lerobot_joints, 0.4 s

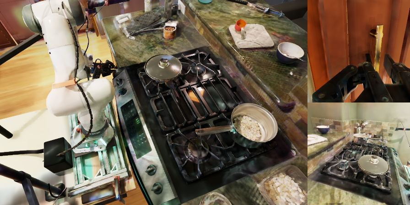R joints 93 39 -1 -128 -87 117 77, 180 474 -132, 89 7 -45, -45 -2 -90, 28. Camera 122 -515 840, 18 54 -82, 95 -32 0
{"j1.pos": 93.5, "j2.pos": 39.3, "j3.pos": -1.2, "j4.pos": -127.5, "j5.pos": -87.4, "j6.pos": 117.1, "j7.pos": 77.1, "grip.pos": 31}

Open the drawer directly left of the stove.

{"j1.pos": 93.3, "j2.pos": 39.4, "j3.pos": -1.3, "j4.pos": -127.5, "j5.pos": -87.7, "j6.pos": 117.3, "j7.pos": 77.2, "grip.pos": 0}
